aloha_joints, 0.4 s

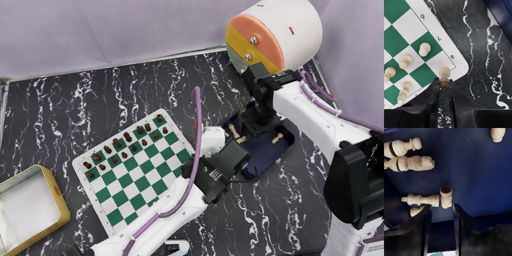R joints 10 123 96 -64 6 84, 401 -218 51, 4 -12 -99, -96 -29 0, 28. L joints -56 124 102 -50 -16 -44, 279 -67 73, 41 -9 -91, -17 -99 2, 12. Camera 144 2 754, 39 -7 -92, -18 -98 0
[-0.981, 2.170, 1.786, -0.879, -0.288, -0.762, 0.13, 0.182, 2.143, 1.683, -1.110, 0.113, 1.466, 0.30]

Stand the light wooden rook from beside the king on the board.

[-0.981, 2.170, 1.782, -0.898, -0.292, -0.765, 0.00, 0.191, 2.117, 1.676, -1.110, 0.159, 1.472, 0.30]
